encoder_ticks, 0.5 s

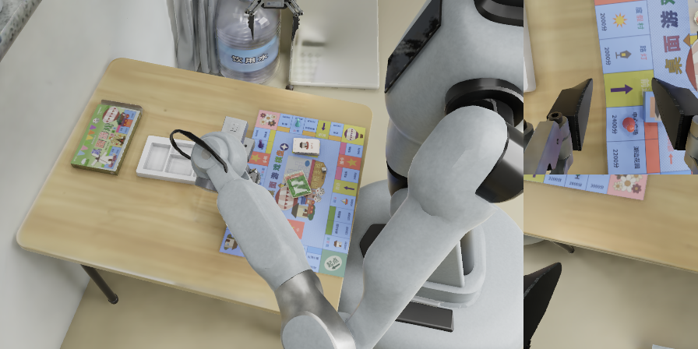R joints -29 19 -10 90 14 3 -83, 382 -323 144, -8 49 -87, 99 17 0, 98. L joints 29 -50 21 -106 12 39 73, 373 55 73, -3 -41 -91, -100 8 0, 47. Camera 198 638 1101, 11 -50 -86, -98 -21 -1
1713,2265,1930,3069,2202,2080,1101,98,2376,1474,2288,845,2183,2497,2883,47

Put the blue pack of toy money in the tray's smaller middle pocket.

1713,2265,1930,3069,2202,2080,1101,98,2399,1506,2299,801,2199,2516,2876,56
